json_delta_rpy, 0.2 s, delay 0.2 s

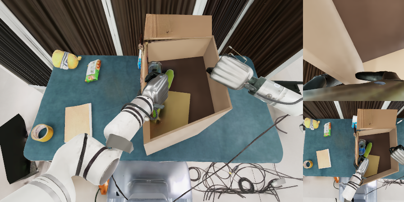R 542 -251 401, 59 -3 -81, 27 95 16, 8, tips -14 97 117, -29 106 140, -30 75 86, -44 80 72, -61 76 63. L 461 21 400, 43 38 -82, 54 -83 -11, 13, tips 5 94 120, 26 107 148, 27 75 91, 37 80 75, 56 79 69. Camera 201 -3 854, 42 0 -91, 0 -100 0

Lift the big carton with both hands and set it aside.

{"right": {"position": {"x": -0.2, "y": -0.1, "z": -8.5}, "grip": 0.00}, "left": {"position": {"x": 0.2, "y": -0.5, "z": -8.5}, "grip": 0.00}}
